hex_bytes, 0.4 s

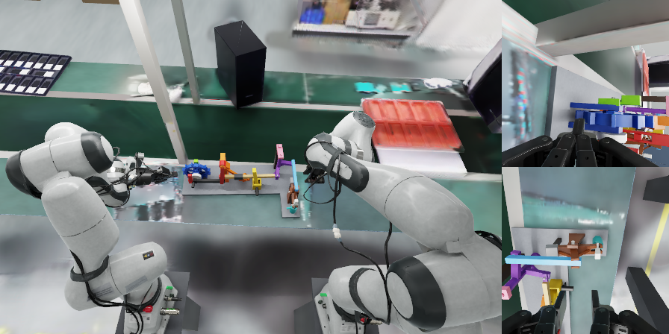R 237 904 523, -25 97 3, 4 4 -100, 32. L -324 1106 643, 83 44 35, 45 -89 4, 0. Camera 1185, 2 85 53, 100 -2 0

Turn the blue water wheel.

800800800800800800A528038037FC7FD7F67FBFFF
